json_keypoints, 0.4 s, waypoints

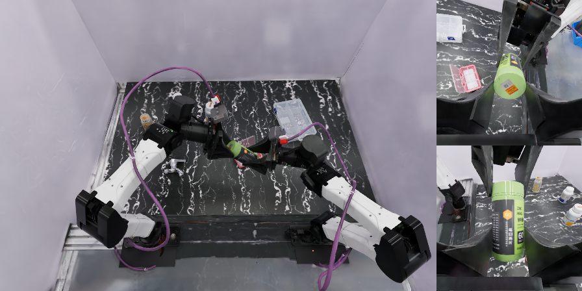R 205 -38 244, 20 98 -3, 98 -20 -1, 49. L 217 18 281, -3 -95 -31, -96 -5 28, 48. Camera -162 48 952, 50 1 -87, -1 -100 -2
{"right": {"points": [181.1, -155.4, 248.0, 171.6, -31.0, 244.4, 239.2, -45.0, 243.8]}, "left": {"points": [220.7, 132.2, 318.3, 183.9, 16.2, 290.7, 249.3, 19.9, 271.9]}}

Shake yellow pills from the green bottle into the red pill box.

{"right": {"points": [180.5, -155.6, 247.2, 191.5, -35.5, 242.8, 218.0, -41.0, 242.3]}, "left": {"points": [204.3, 129.9, 325.6, 207.4, 15.4, 288.1, 226.6, 22.4, 275.8]}}
